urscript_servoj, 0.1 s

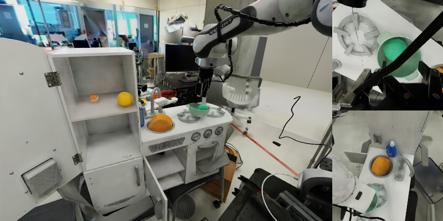R joints -16 34 -3 -82 3 117 -35, 687 -220 130, 4 1 -100, -26 96 0, 69. Camera 216 425 426, 69 -58 -43, -64 -77 0
servoj([-0.2773, 0.5882, -0.0524, -1.4279, 0.0532, 2.0374, -0.6130])
rq_move(57)

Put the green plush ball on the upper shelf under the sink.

servoj([-0.3040, 0.6323, -0.0208, -1.4050, 0.0155, 2.0355, -0.8497])
rq_move(56)
